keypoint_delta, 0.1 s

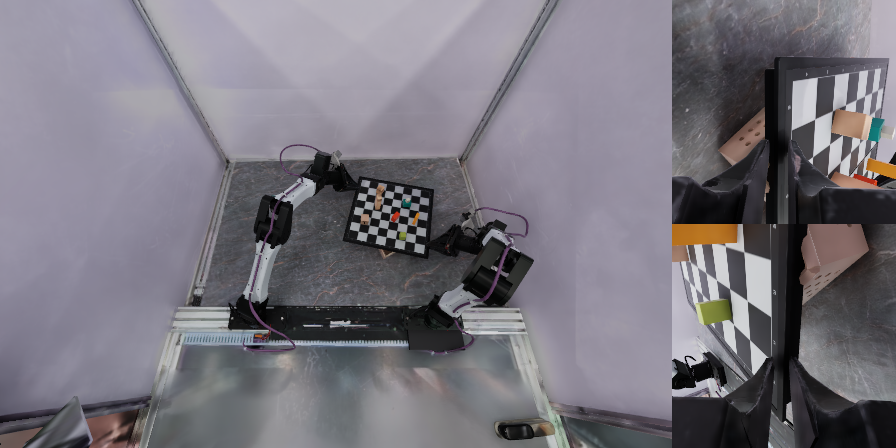R 324 889 406, -67 52 53, 54 83 -14, 11. L 59 888 676, 79 48 37, 56 -82 -14, 11. Camera 982, -2 87 49, 100 3 0

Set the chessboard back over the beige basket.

R498500499506513495494494498 L502501498493513500506494497
